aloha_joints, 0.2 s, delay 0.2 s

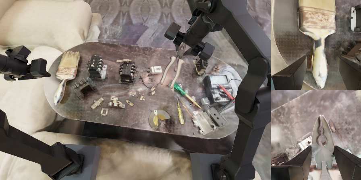R joints 18 128 132 -79 -3 45, 458 -123 155, 23 13 -97, -43 -88 -21, 29. L joints 39 109 92 -71 23 35, 325 455 111, 27 -29 -92, 2 -95 31, 45. Camera 51 45 590, 43 3 -90, 6 -100 0
[0.682, 1.908, 1.601, -1.241, 0.408, 0.610, 0.52, 0.309, 2.239, 2.301, -1.379, -0.050, 0.788, 0.34]

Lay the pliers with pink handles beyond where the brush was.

[0.682, 1.908, 1.601, -1.241, 0.408, 0.610, 0.52, 0.286, 2.269, 2.323, -1.367, 0.012, 0.614, 0.00]
